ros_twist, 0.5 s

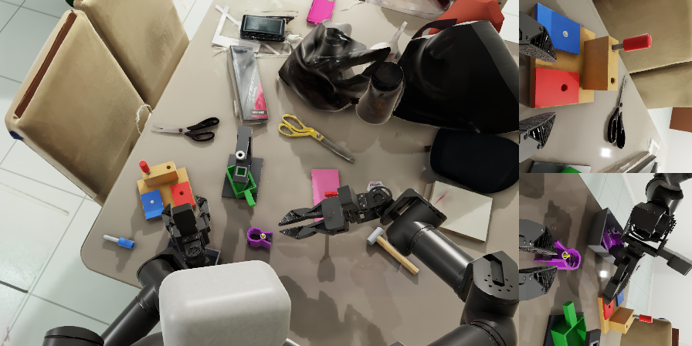R 388 -101 77, -15 89 -42, 99 17 1, 14. L 457 174 34, 81 33 -49, 38 -93 1, 66. Camera 32 -48 1164, 42 2 -91, 7 -100 1

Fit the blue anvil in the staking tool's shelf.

right_twist: {linear: {x: 0.000, y: 0.000, z: 0.000}, angular: {x: 0.00, y: 0.00, z: 0.00}}
right_gripper: {position: 0.013}
left_twist: {linear: {x: -0.021, y: -0.008, z: 0.012}, angular: {x: 0.00, y: 0.00, z: 0.00}}
left_gripper: {position: 0.066}
